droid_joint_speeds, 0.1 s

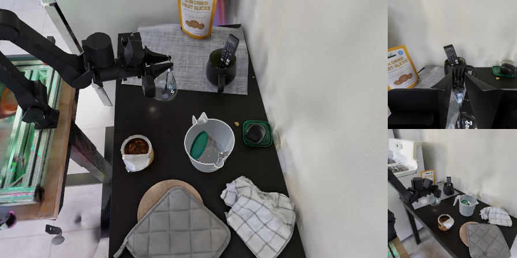R joints 12 89 22 60 -2 7, 392 93 164, 96 25 -14, 23 -96 -13, 16. Camera 432 -410 714, 3 45 -89, 100 -7 0

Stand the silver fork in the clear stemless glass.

[0.00, -0.01, 0.01, -0.02, 0.00, 0.01, 0.47]
